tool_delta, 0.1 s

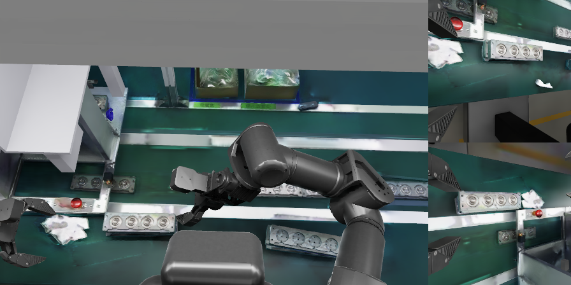R -93 974 304, -54 84 6, 9 -1 100, 78. L -429 985 214, 50 87 -2, -3 0 -100, 108. Camera 1155, -1 90 45, 100 1 0

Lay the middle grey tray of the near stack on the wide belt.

R529467523505497495499 L499501500500500500500
